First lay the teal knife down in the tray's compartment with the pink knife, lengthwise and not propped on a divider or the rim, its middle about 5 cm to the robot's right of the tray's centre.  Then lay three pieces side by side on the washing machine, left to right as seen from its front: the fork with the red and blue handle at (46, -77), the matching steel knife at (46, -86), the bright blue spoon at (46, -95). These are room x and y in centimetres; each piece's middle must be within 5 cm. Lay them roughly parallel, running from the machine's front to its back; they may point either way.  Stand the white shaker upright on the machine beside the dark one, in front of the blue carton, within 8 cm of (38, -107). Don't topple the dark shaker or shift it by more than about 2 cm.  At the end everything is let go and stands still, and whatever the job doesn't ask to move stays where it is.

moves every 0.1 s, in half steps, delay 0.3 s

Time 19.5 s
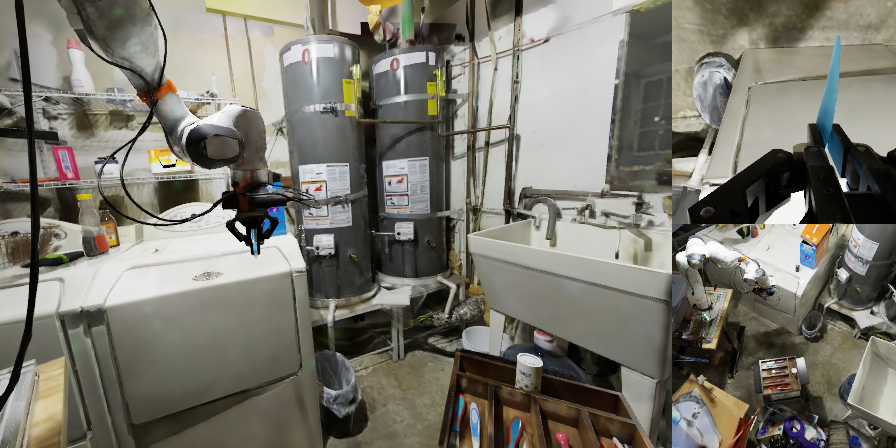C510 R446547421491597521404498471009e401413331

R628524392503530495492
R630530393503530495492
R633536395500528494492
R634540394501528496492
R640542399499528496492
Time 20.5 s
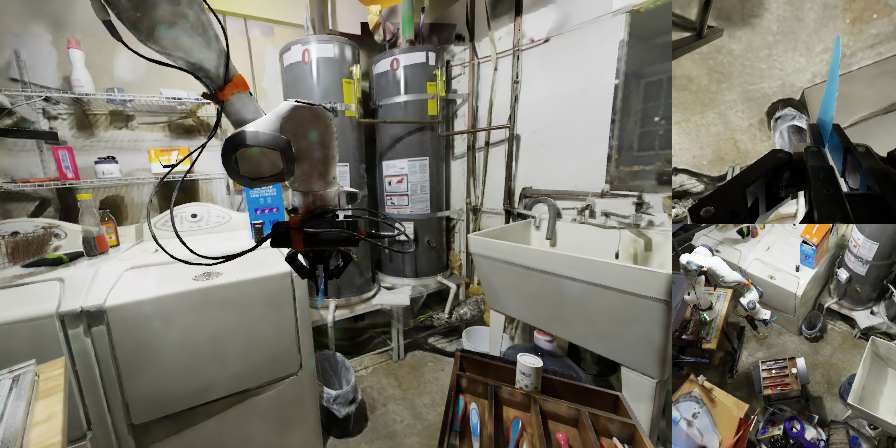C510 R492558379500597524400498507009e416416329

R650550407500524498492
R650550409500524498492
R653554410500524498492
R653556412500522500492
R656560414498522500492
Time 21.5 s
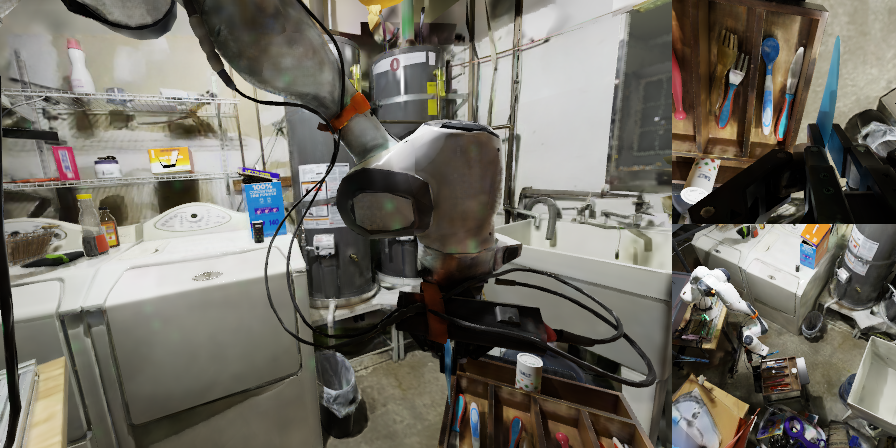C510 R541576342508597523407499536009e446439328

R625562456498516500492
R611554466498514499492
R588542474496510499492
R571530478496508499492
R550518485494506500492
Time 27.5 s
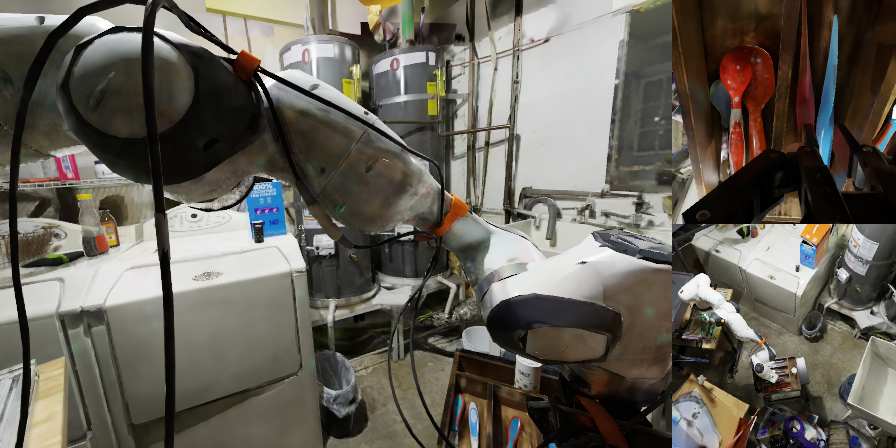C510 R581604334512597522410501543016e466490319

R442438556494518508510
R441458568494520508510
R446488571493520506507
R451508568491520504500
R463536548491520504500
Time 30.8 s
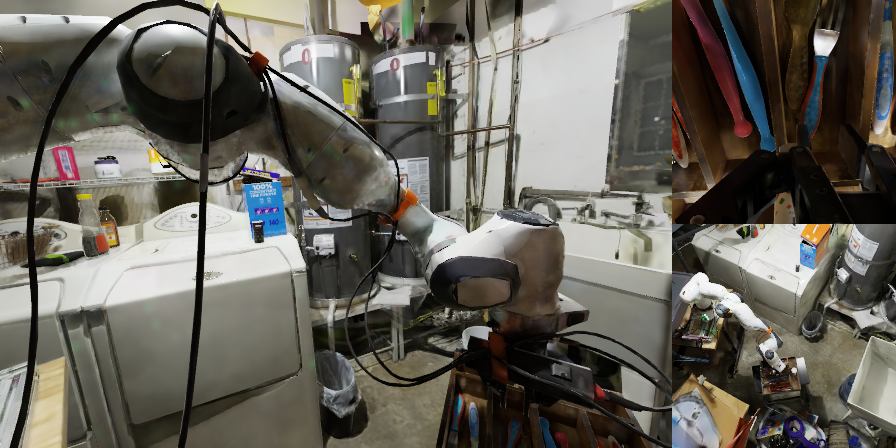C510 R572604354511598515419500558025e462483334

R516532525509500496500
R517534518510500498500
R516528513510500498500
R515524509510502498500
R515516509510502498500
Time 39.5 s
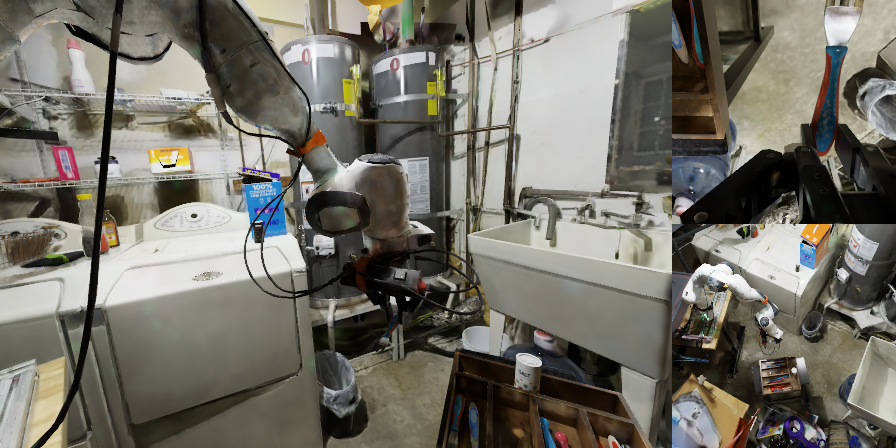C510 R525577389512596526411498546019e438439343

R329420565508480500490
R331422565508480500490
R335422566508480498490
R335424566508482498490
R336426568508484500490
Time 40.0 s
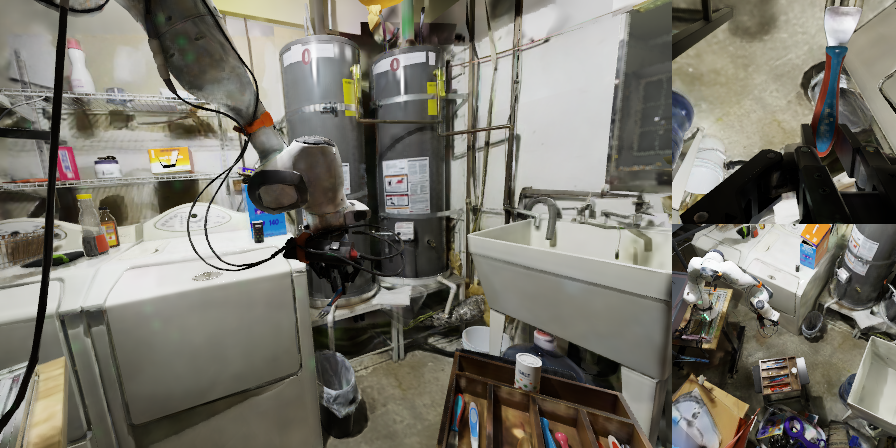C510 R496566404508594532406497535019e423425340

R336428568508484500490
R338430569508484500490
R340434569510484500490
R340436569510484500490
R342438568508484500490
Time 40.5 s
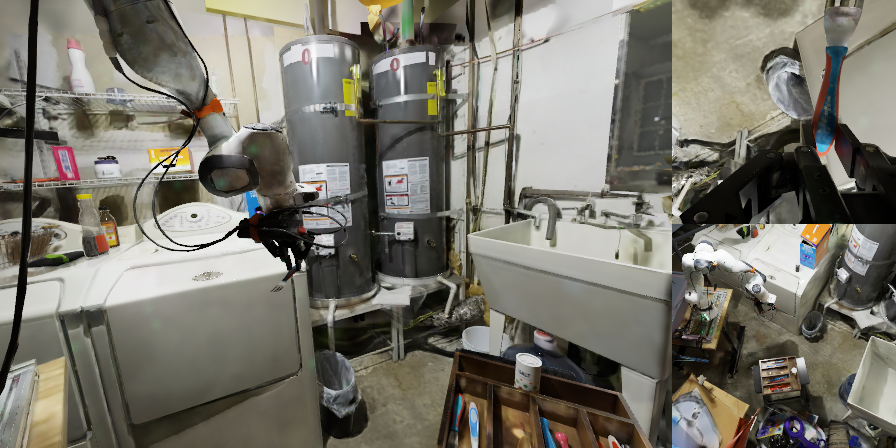C510 R467555419504593537402496521019e410417337

R342440570508484498490
R345444572508484498490
R345446572508482498490
R345452572508482498490
R348454575508484498490
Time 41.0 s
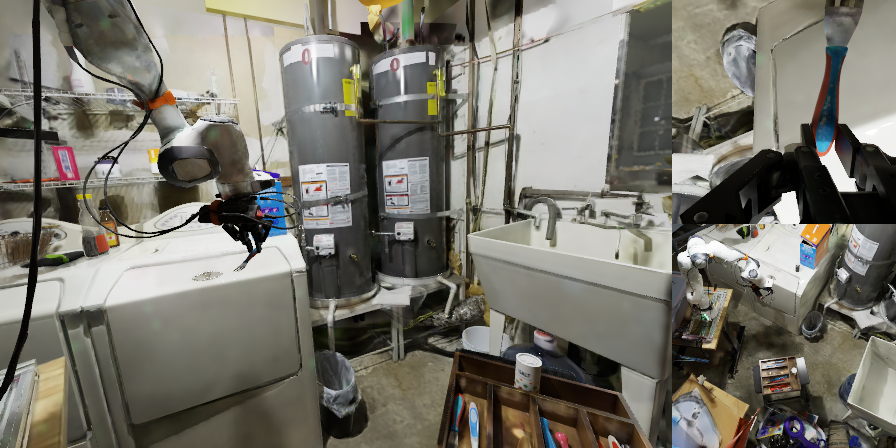C510 R438546435499591542400495509019e399414334

R350456583508484498490
R351456591508484498490
R353460598508484500490
R357466606508484500490
R364474614506484500490
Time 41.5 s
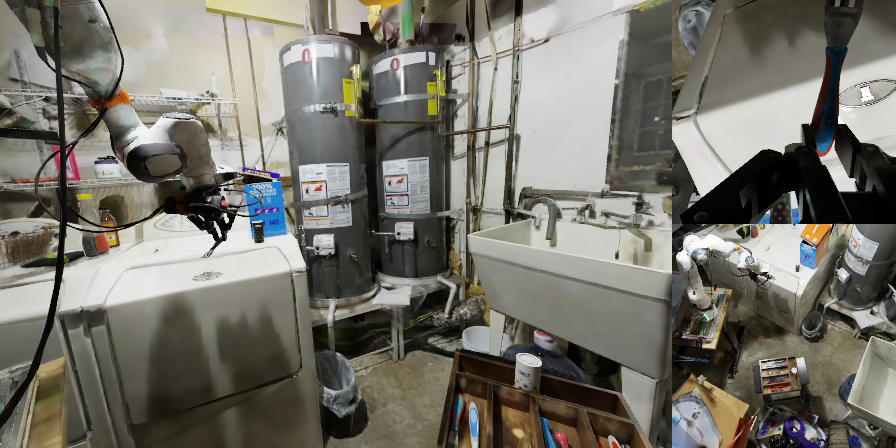C510 R409539449495589546400497496019e392413335

R367480622506486500490
R372486631506486499490
R376492638506486499490
R382498647504486499490
R388502654502486500490
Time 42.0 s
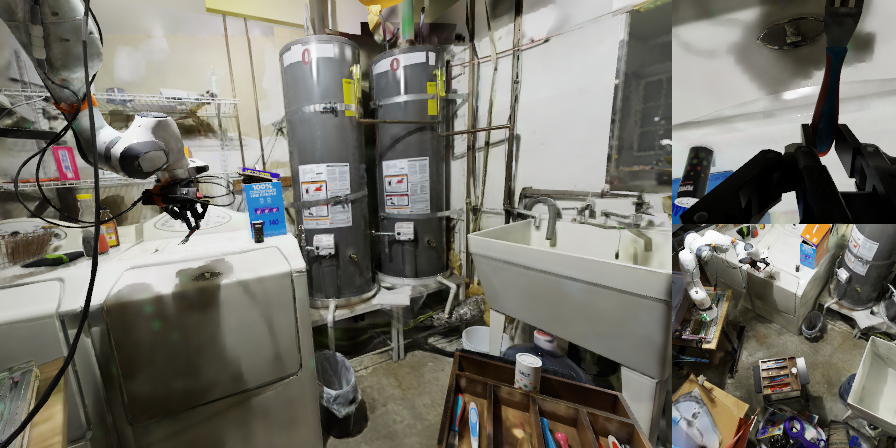C510 R381532466490586550401498484019e387416341

R401508665502488500490
R412512675502488500490
R419516681502488500490
R423520686502490500490
R430538680502492500490
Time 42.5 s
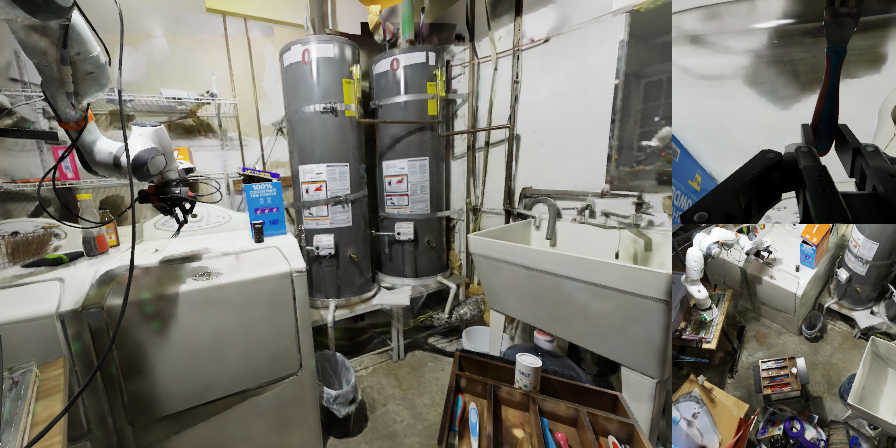C510 R359531490485584552404499474019e381426356

R434554673502494500490
R448578641
R464592612
R479588580
R489580554
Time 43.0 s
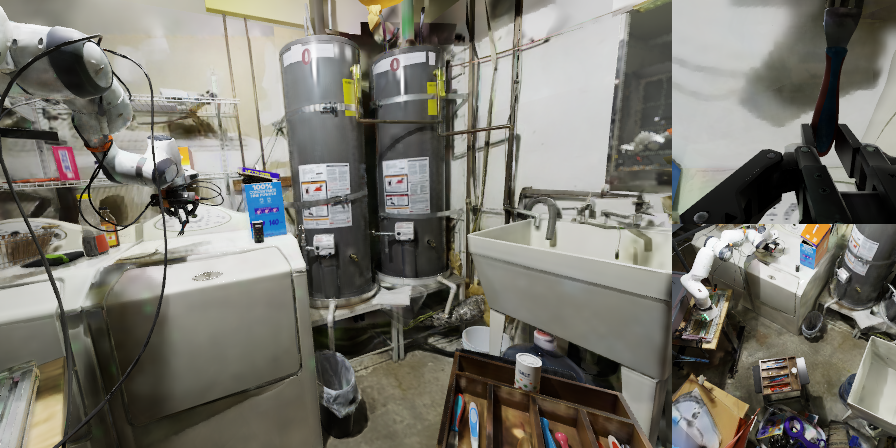C510 R346536516481583552406499466019e376448373

R497562536
R500546525
R503532520
R503528514
R505528511
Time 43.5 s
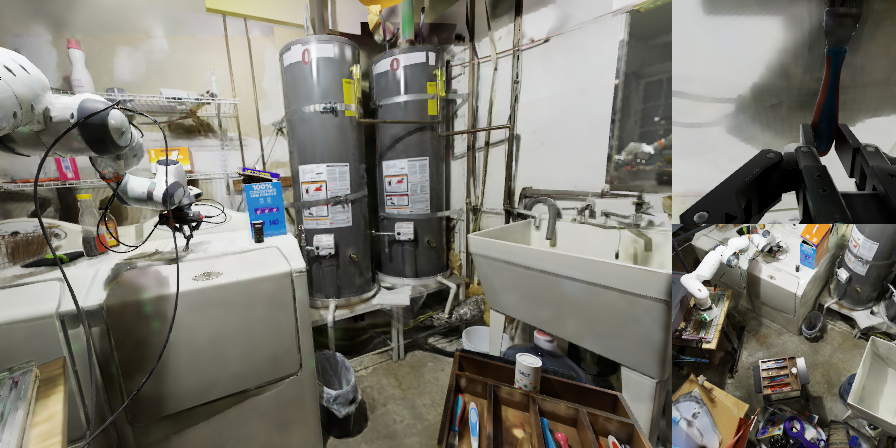C510 R342553527480583552406499465019e373470382

R504528507
R504520507
R503514505
R505510505500504498518
R505506505500504498518
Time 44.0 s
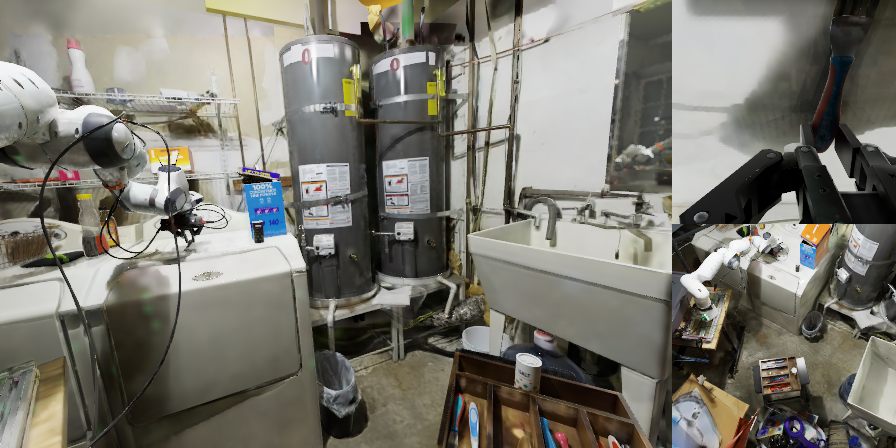C510 R341557528480583552406499465019e373475383

R505506505500504498518
R505504505500504498511
R503500505
R503498505
R503496503
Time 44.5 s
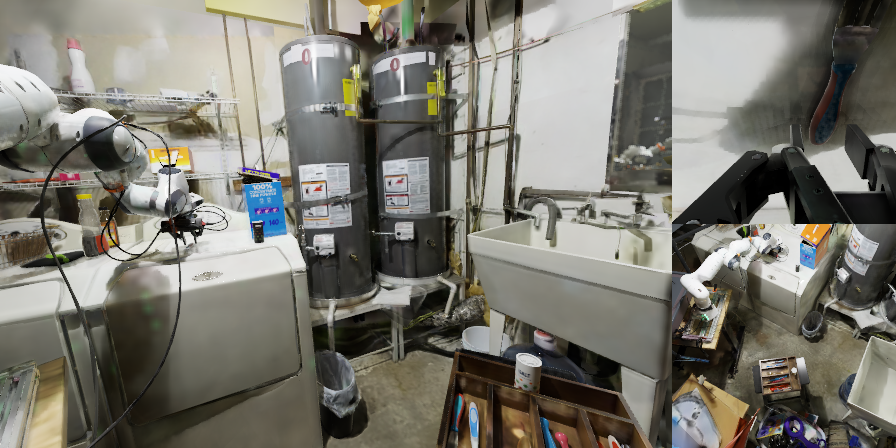C510 R342559528480583552406499466035e373477383

hold
hold
hold
hold
hold
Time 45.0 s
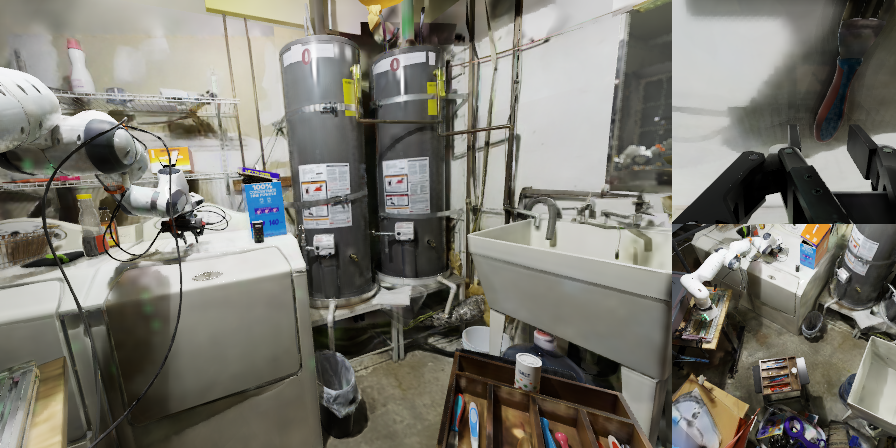C510 R342558529481583553406500467037e373478383

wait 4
R501484496
R502466493
R505438486
R509412477
R524402440
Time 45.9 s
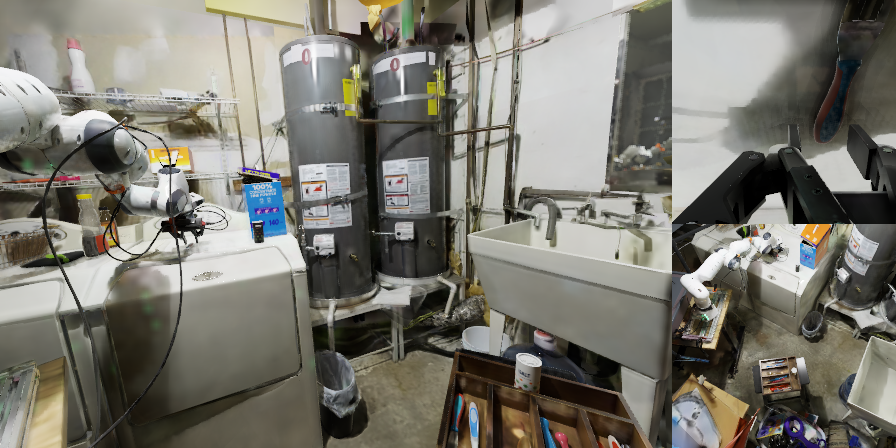C510 R342558529481583553406500467037e373477383

R540400405494502500500
R562424361492506500500
R576446326490508500500
R583472296488510501500
R586506266482510502500
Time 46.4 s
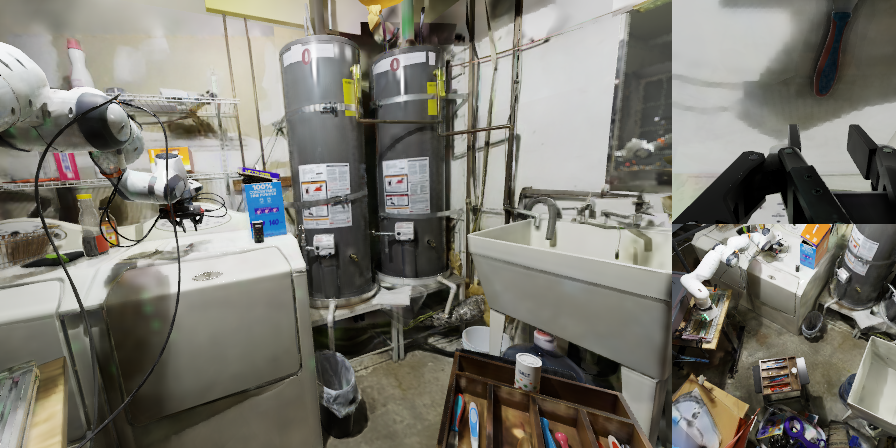C510 R345544527482582555405501468037e374464380

R588536247480508501500
R589552239478508501500
R596548249482508500500
R602522273487508499500
R608500298492508500500
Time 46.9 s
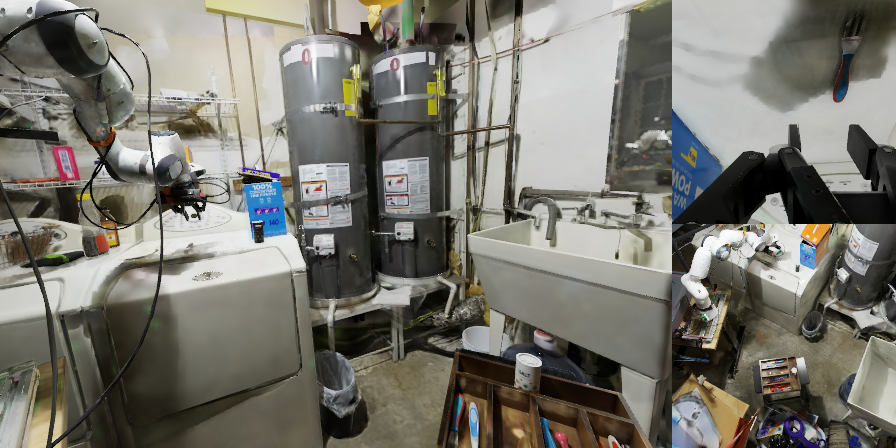C510 R360533506486583554403499476037e381437367

R612492313494508500500
R618492326496508499500
R620498336495510497500
R624504343497510497500
R626508351497510495500
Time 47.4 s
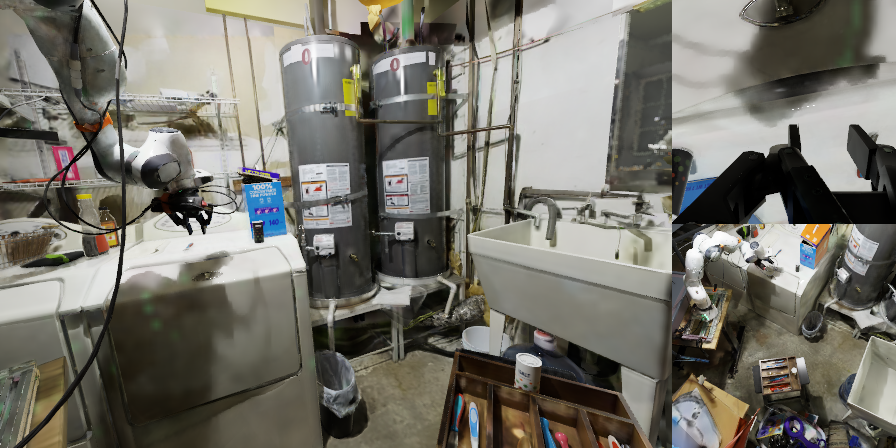C510 R381540474489588547401495485037e389422351

R627510357497510495500
R631512362495510495500
R630514369495512495500
R629516371493512496500
R627518374493510496500
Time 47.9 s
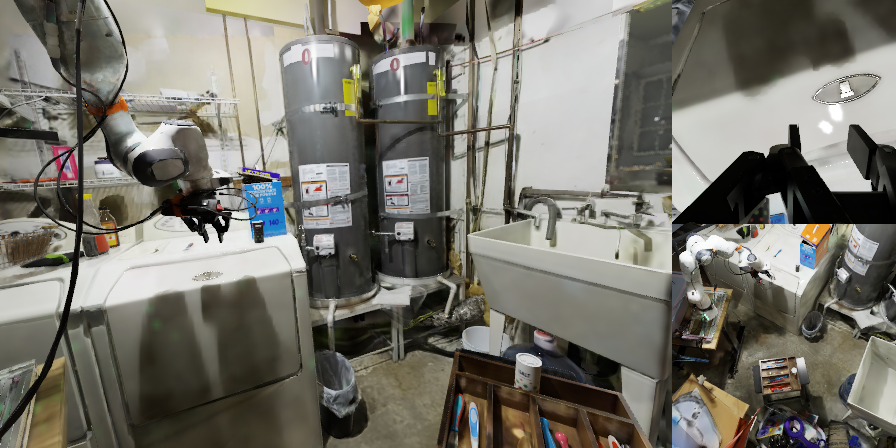C510 R406543450492590543400493496037e395415338

R628520375493510498500
R630520377493510498493
R631522379491512498493
R629522381491512498500
R627524382491512498500
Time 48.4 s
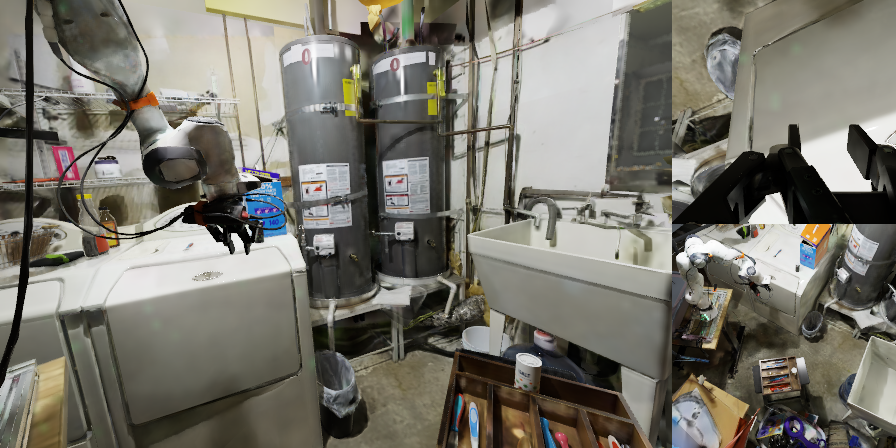C510 R433548430497592539400494507036e400413332

R626528386491510498500
R629532388491510498500
R630538391491510498500
R633540397491510498500
R634542403492508500500
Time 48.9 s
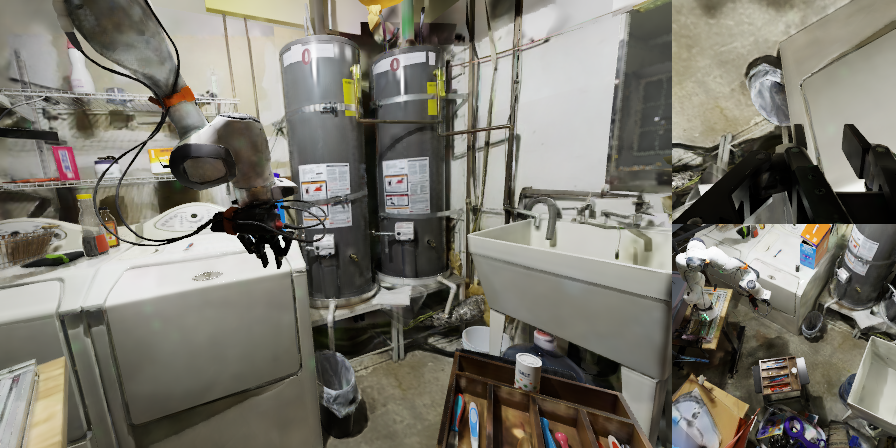C510 R460553410501594535402494519030e406413329

R637544406492508500500
R638546410492508500500
R641548411492508500500
R639550414492508500500
R641550413492508500500
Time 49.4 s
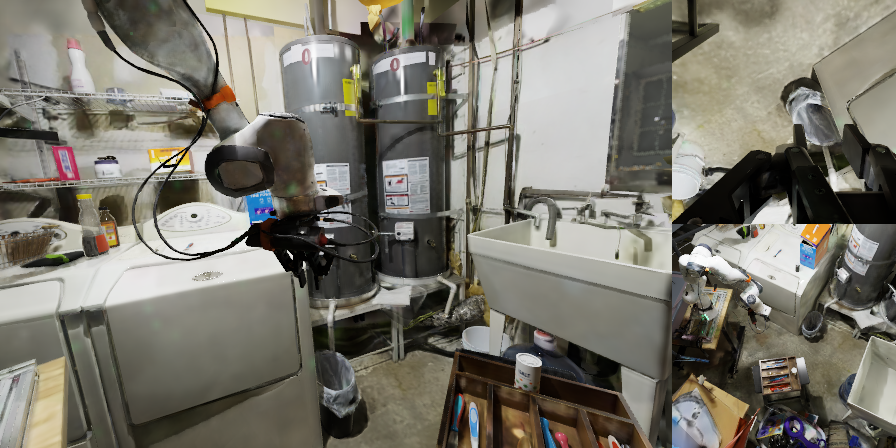C510 R486559390505596529405496530030e416416328

R642552415494508500500
R644552415494506500500
R644552417494506500500
R644552417494506500500
R645558419494506501500
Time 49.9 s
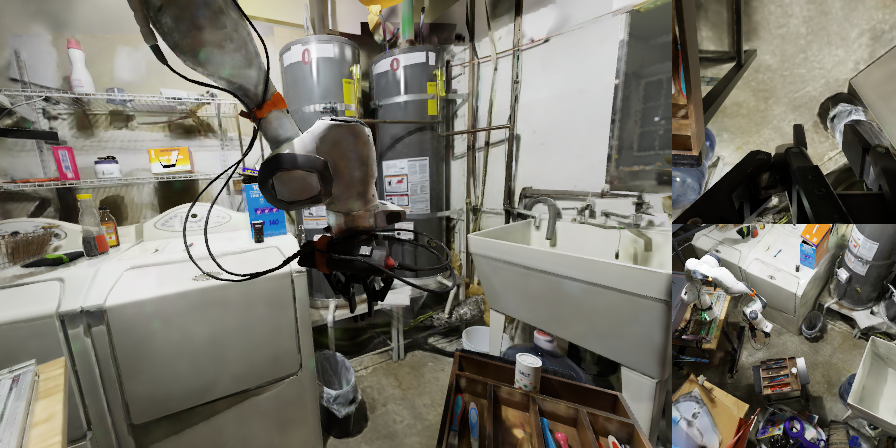C510 R512566372507597523408497539030e430424329

R645562421496506501500
R640578426496504501500
R637592431496504499500
R615612449496504499500
R594626464
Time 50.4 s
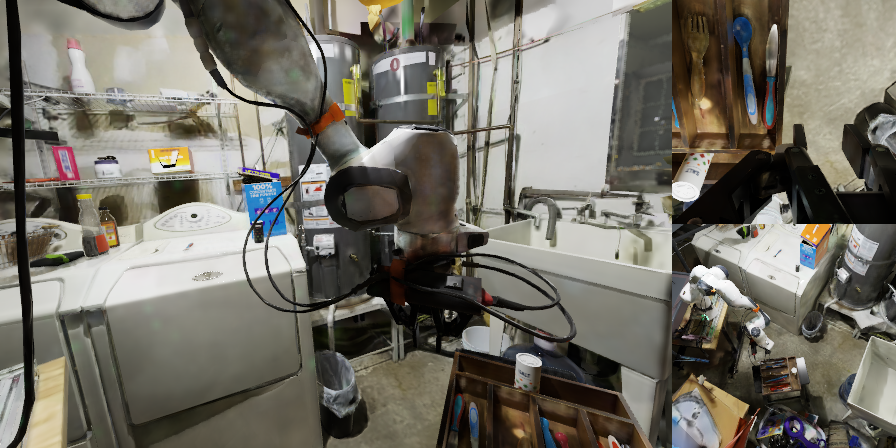C510 R538574355508598518412499547030e444437329

R563624486
R542614502500500500500
R528588512
R522564515
R518536514
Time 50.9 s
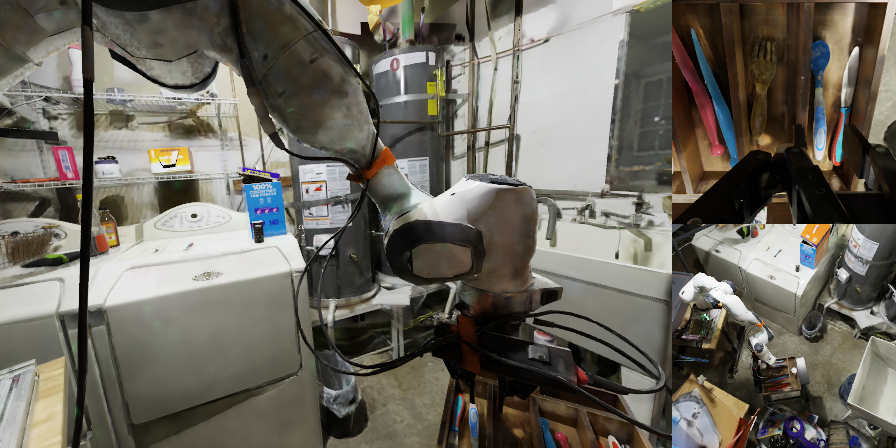C510 R554593344508599514414500550030e457456328

R515518511505500497500
R511506510505500497500
R508502508506502499500
R504502507506502499500
R502504508506502499500
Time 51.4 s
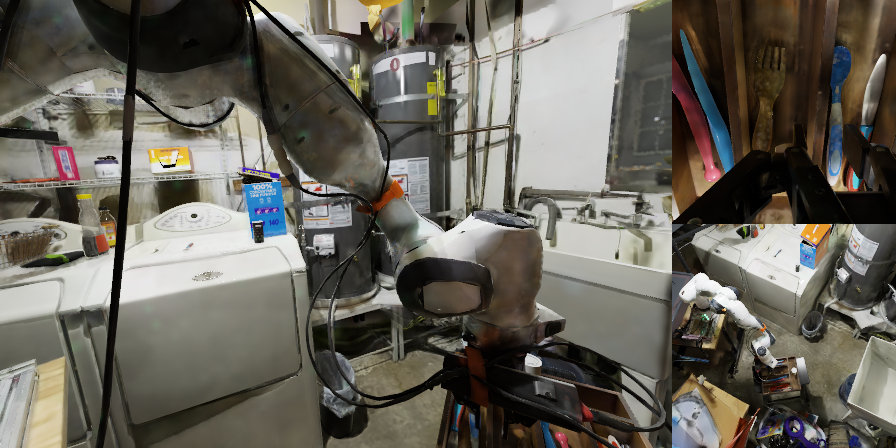C510 R557603344507599512413500549030e461466329

R500506506
R501504504
hold
hold
hold
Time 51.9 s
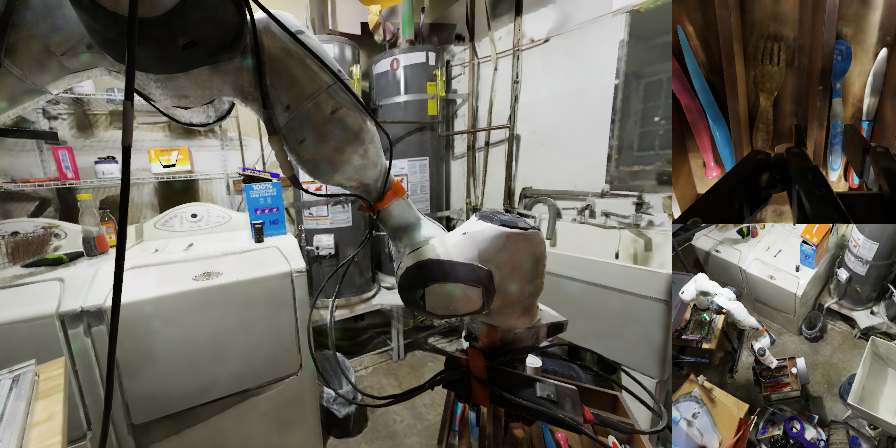C510 R557603345508599514414499550030e461466328

hold
hold
hold
hold
R500508500
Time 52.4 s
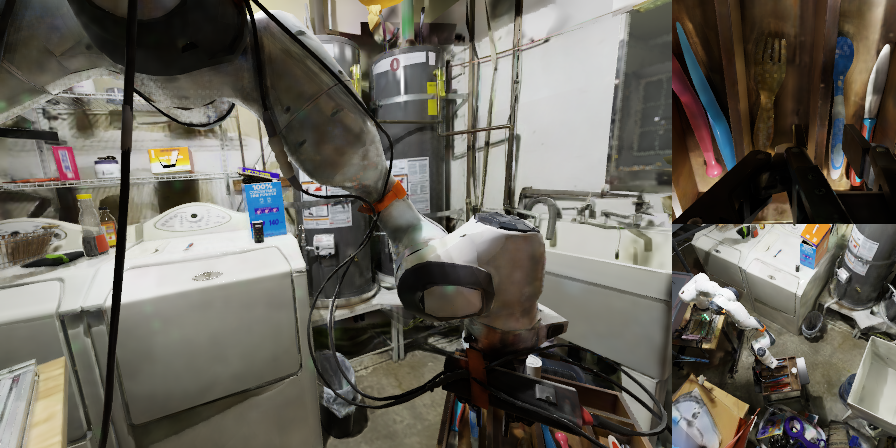C510 R558603346509599515414500551030e461467328

R500514502
R500524502
R503532503
R505536505
R505536505
R507530504
R509524504
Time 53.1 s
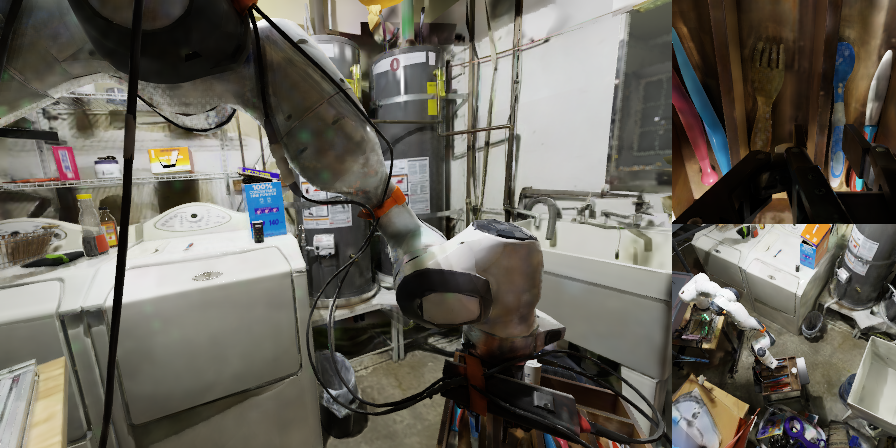C510 R557606345508599514414500550030e462469328

R513516501
R516512498
R519508495
R519508495
R514510497
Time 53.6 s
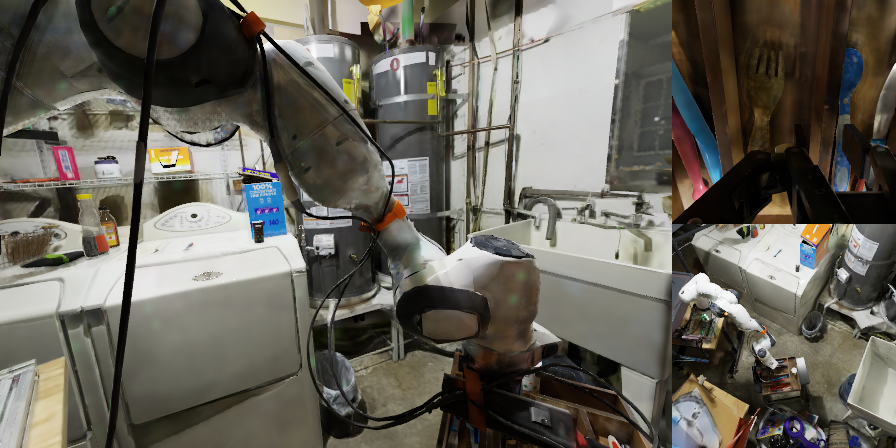C510 R557611346508599514413500550030e463473328

R508512500
R505512503
R505512503
R505512503
R504512501
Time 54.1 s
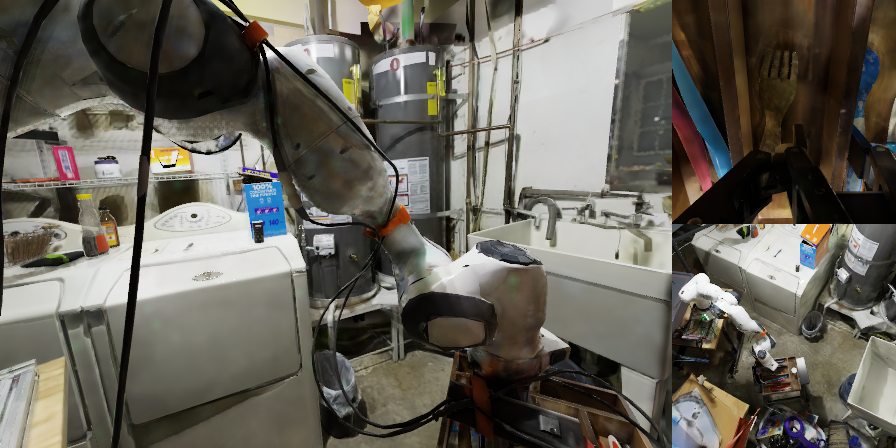C510 R559613345509599514414501550030e463475327

R502512501
R502512501
R502512501
R505512503
R505510503
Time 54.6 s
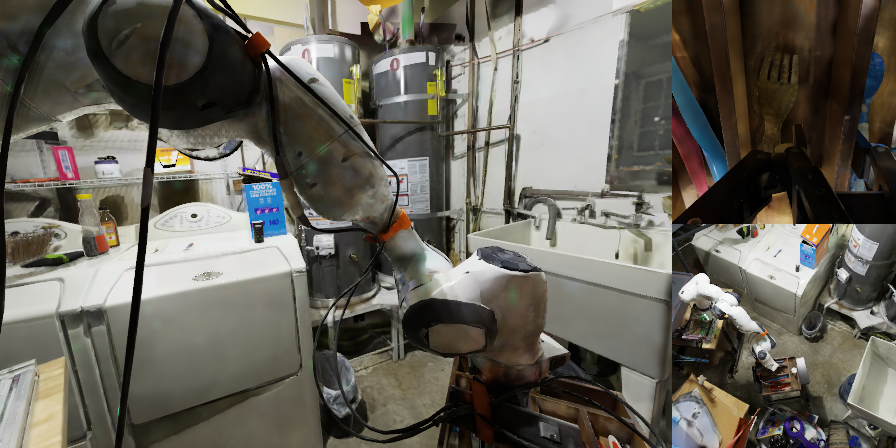C510 R559615345509599514414501550030e464478327

R505506503
R499504504
R493500506
R490500509
R486498510
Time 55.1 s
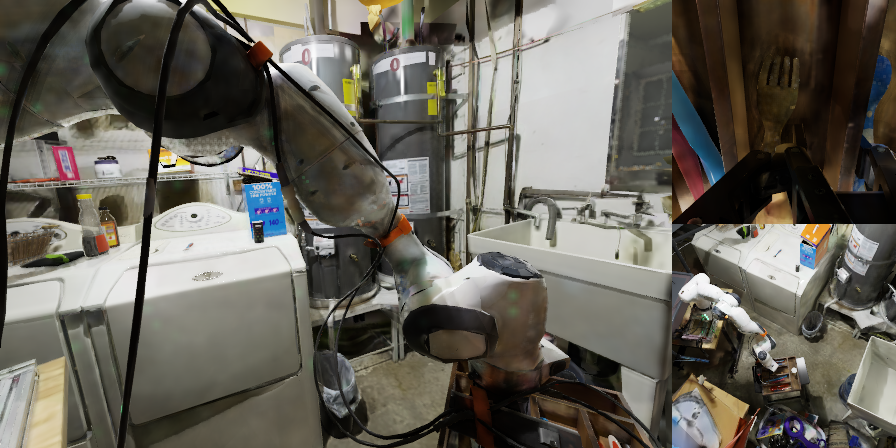C510 R559617345509599514414501550030e464479327

R482498509
R477498508
R479496505
R482494502
R481480499
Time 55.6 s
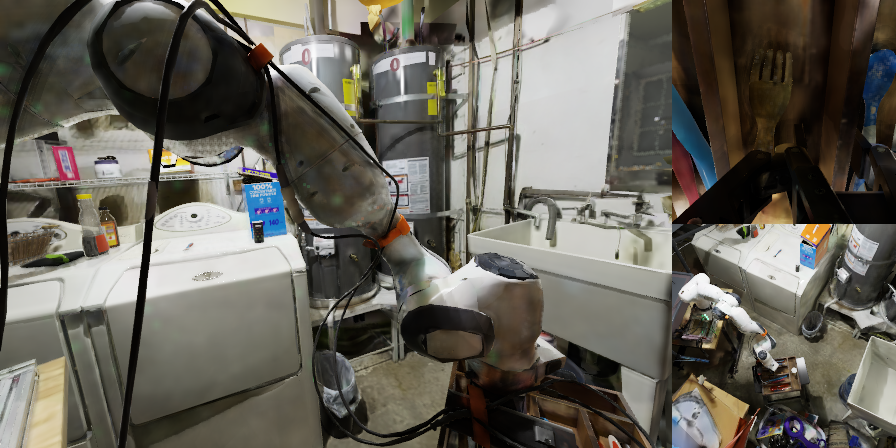C510 R559617346509598515413500550030e464479327

R481468497
R481450497
R483432496
R481420499
R479412497
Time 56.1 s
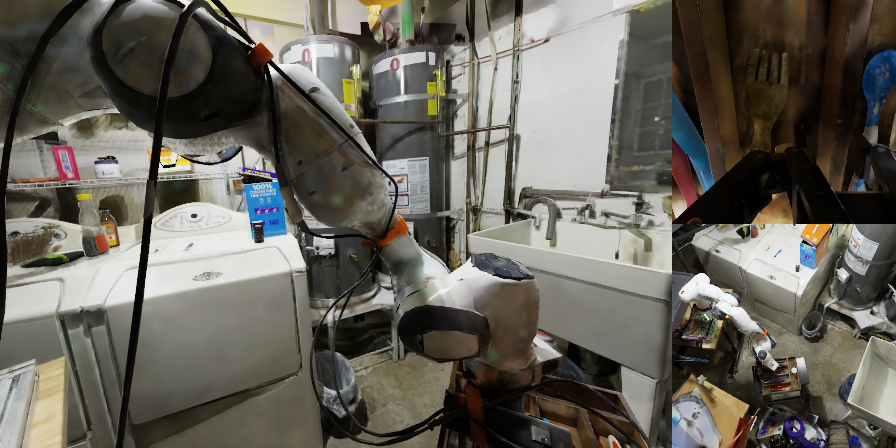C510 R558617346510598515414501550030e464478328

R464420505499500504489
R450428515498498507489
R439454521498498507492
R434476525498498507500
R444496516498500507500
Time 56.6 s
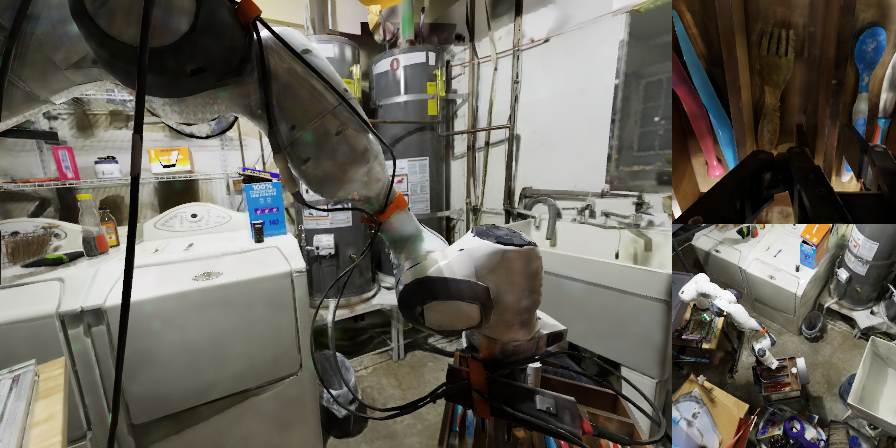C510 R560606347512598516414502551023e462470327

R458508506
R473504499
R483498496
R487494497
R489492499
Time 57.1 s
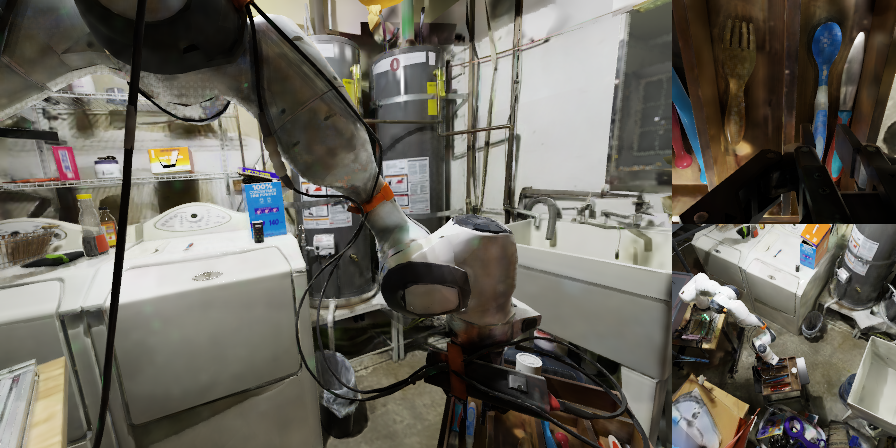C510 R553604351509598516412500548019e460465330

R489492499
R492490500
R492490500
R494492501
R496494499
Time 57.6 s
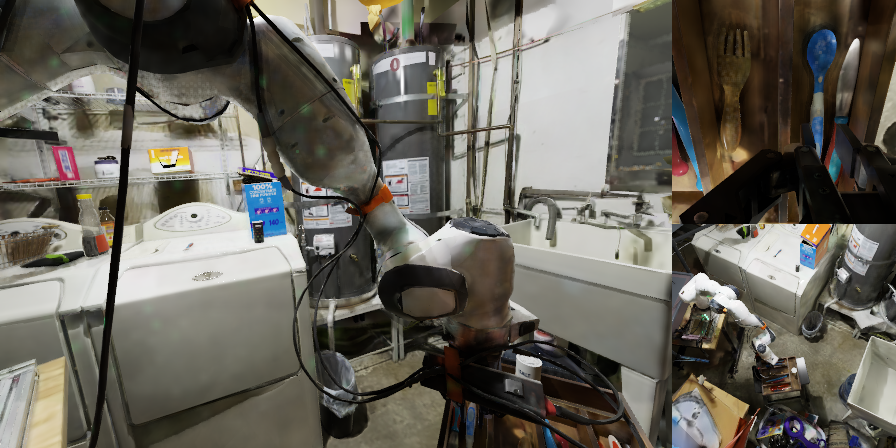C510 R552605351509598515413500549019e460465330

R500498498
hold
R503504497
R501504498
R502504500
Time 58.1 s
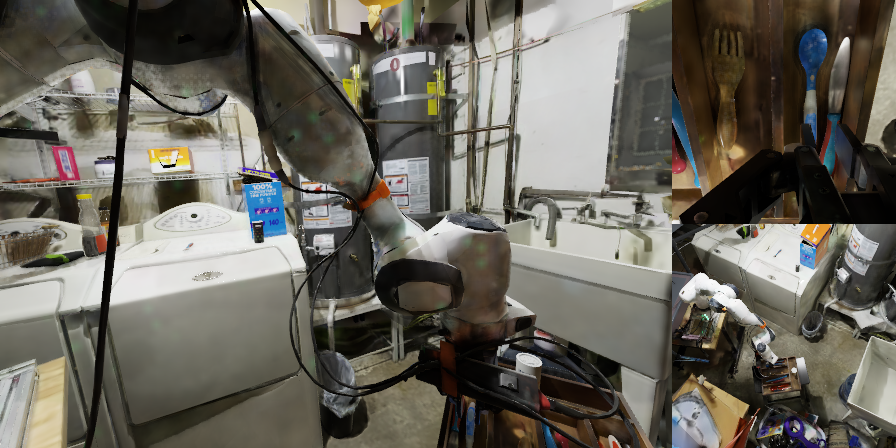C510 R551603351508598516413499550019e459463330

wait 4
R502504500
R503510497
R503516497
R503526495
R505532497500498500500
R508536498
R512536499
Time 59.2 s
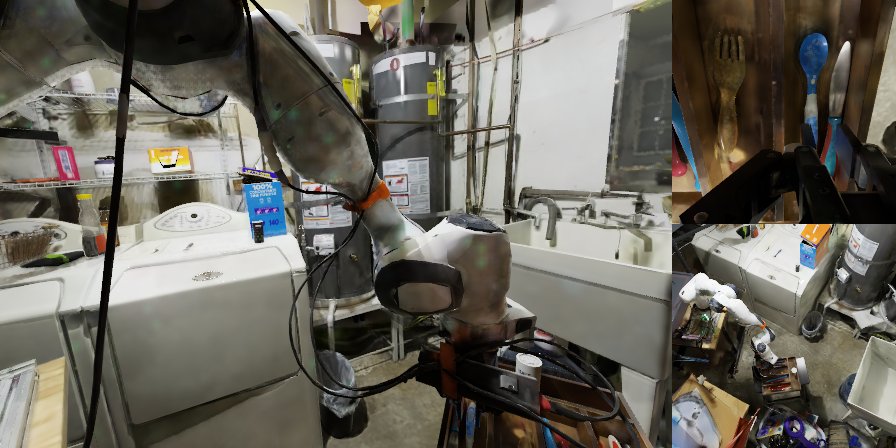C510 R550604350508599515413499550019e460463330

R515532502
R517528504
R517524504
R516520504
R516518504
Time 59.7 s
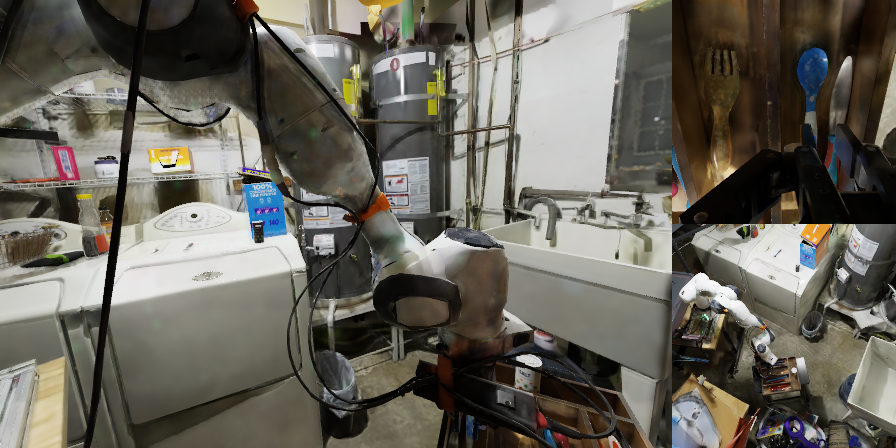C510 R549609349507599514413499550019e460466330

R516518504
R516518504
R514518505
R514518505
R514518505
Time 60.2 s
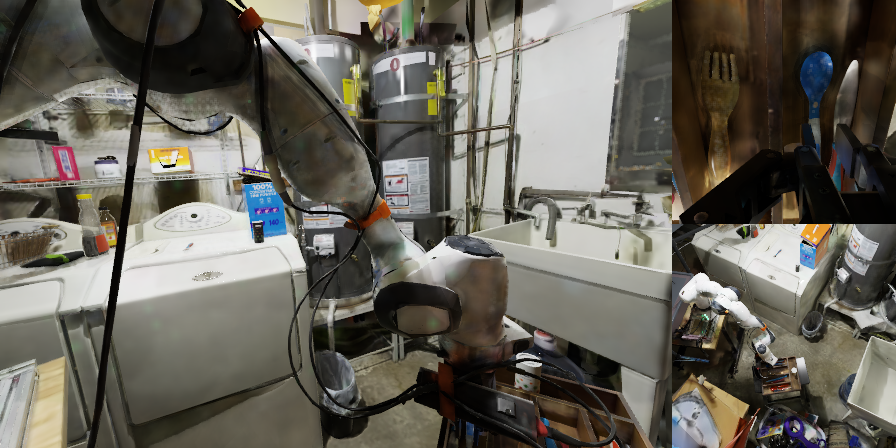C510 R549612349507599513413500550019e461469331

R514518505
R514518507
R514518507
R514518507505498497500
R514514507505498497500
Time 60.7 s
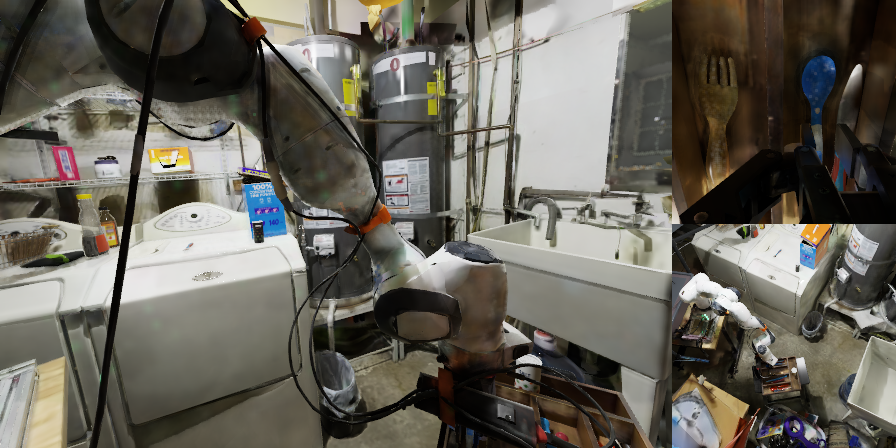C510 R549614349507599513413500550019e461471331

R514510507506498499500
R512508507506498499500
R514506507506498499500
R512506505
R507504502
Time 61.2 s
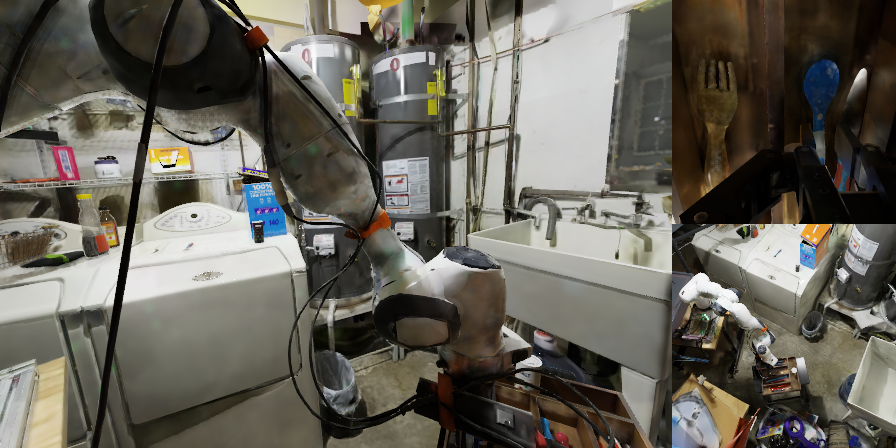C510 R550616349508599513413501550019e462472331

R504504501
hold
hold
hold
hold
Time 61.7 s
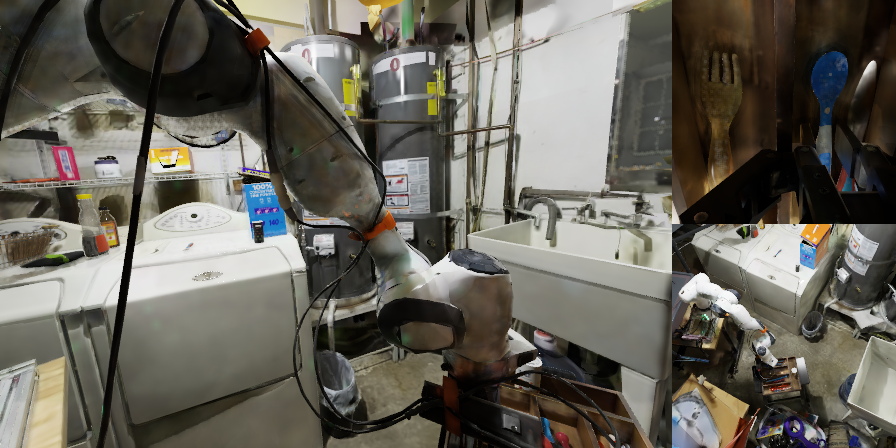C510 R551616350509598515413500549019e462474329

hold
R498502499498500500481
R498502499498500500481
R498500500498500500483
R498500500498500500489
R498500500498500500489
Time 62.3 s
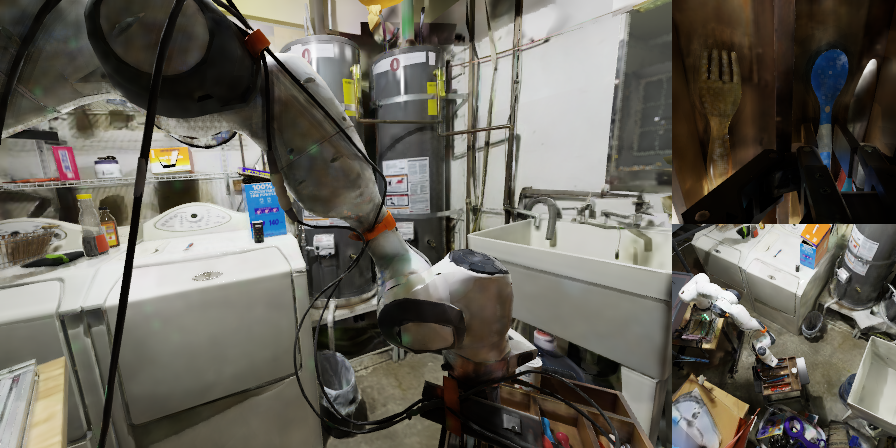C510 R551616350509598516413500549014e463474329

R498500500498500500489
hold
hold
hold
hold
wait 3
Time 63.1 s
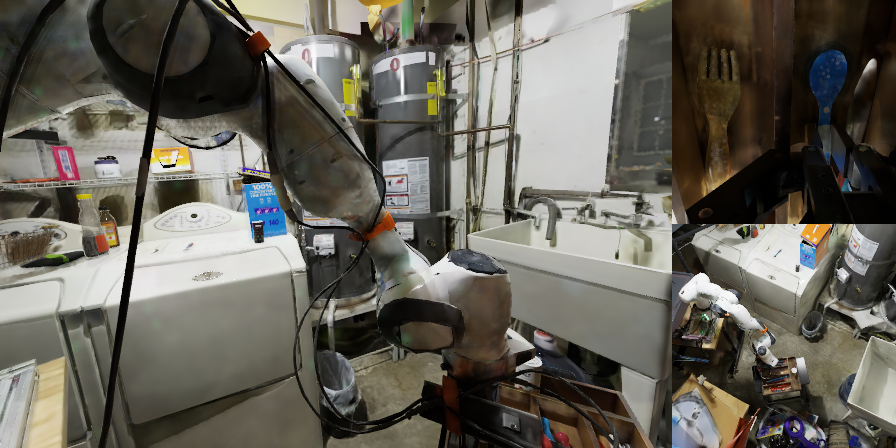C510 R551616350509598515413500548011e462474330

hold
R493490496
R486480493
R485462491
R484442492
R480416495
R475396500
R463388509
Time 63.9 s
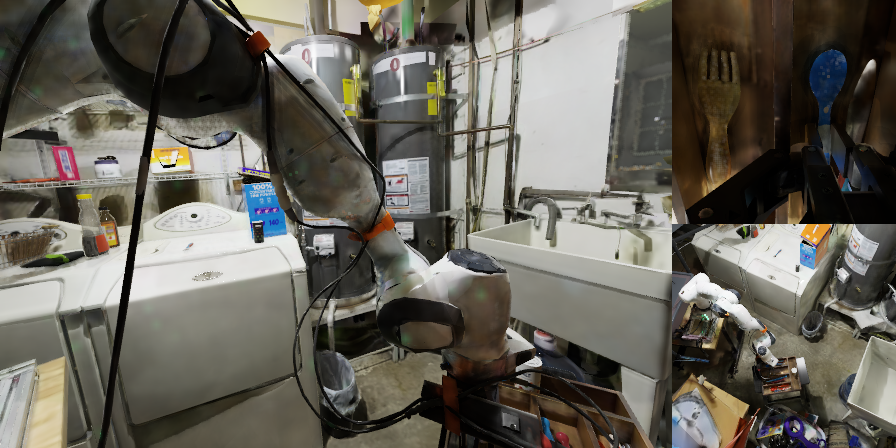C510 R551616350509599515413500549011e462473330

R450386513
R444402514
R441416511
R450440504
R460458498
